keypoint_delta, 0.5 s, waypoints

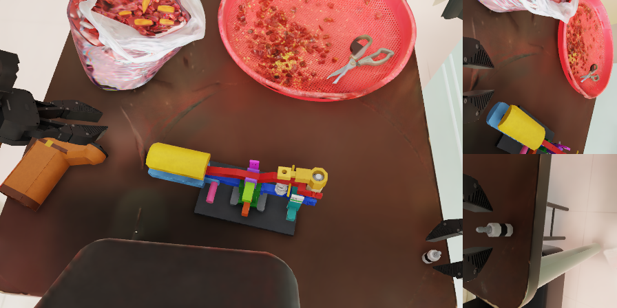R 406 767 168, -51 86 -2, 3 0 -100, 50. L -261 641 390, 68 67 31, 42 0 -91, 30. Camera 819, 0 89 45, 100 0 0

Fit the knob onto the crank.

R492512501500500502500500494 L500500500502500496498500504
